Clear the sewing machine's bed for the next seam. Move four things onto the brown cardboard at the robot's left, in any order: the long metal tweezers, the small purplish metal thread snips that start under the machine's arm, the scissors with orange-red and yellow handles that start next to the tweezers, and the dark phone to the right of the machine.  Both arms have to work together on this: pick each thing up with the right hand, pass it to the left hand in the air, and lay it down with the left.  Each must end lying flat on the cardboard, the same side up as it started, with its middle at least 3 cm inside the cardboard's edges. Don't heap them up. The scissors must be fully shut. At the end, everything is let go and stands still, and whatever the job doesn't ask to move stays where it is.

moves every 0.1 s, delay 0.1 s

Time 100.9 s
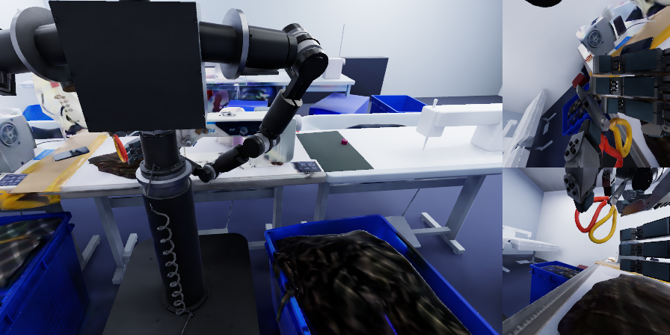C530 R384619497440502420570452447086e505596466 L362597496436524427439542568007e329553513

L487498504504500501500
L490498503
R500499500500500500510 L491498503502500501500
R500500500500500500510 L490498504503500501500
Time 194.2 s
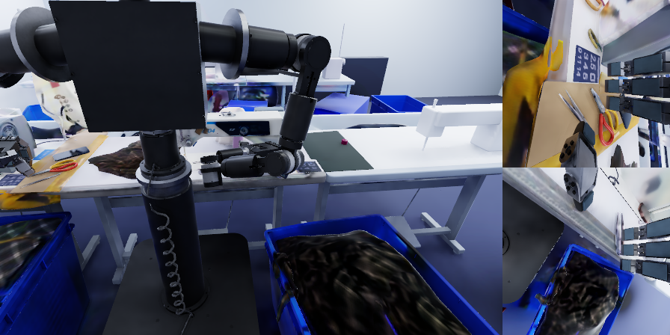C530 R512646505493599493400494507086e522594431 L272636490500597523425484565048e256558433

R505500501500506500500
R503500501500503500500
R502500501500503500500
R503500500500504500500e500504510
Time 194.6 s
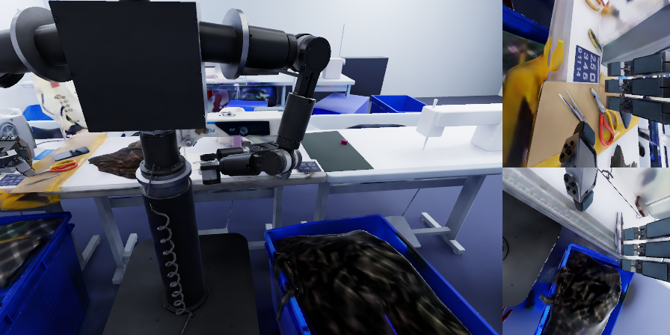C530 R514646506493599493401494513086e520594433 L272636490500597523425484565048e256558433

R503500501500504500500e501505510
R503500501500503500500
R503500501500503500500
R502500500500503500500
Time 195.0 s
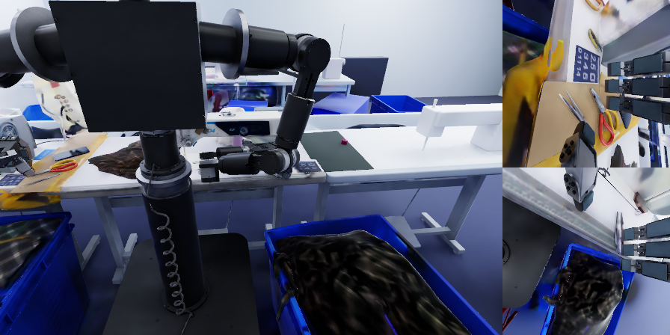C530 R514646506492599494402493518086e519595435 L272636490500597523425484565048e256558433

R502500500500503500500
R503500501500503500500
R502500501e502504509
R502500501500503500500e502504510
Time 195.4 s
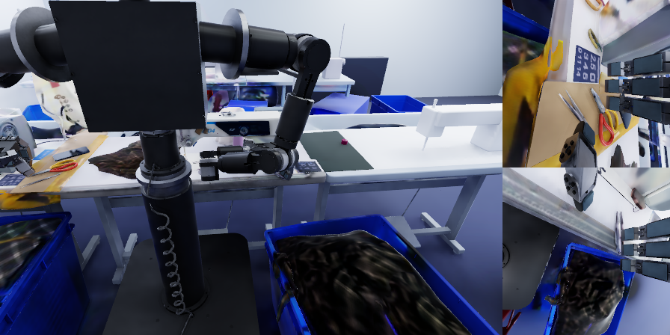C530 R516646506492599494403493523086e518595437 L272636490500597523425484565048e256558433

R503500501500503500500
R502500501500503500500
R502500500
R502500501500502500500
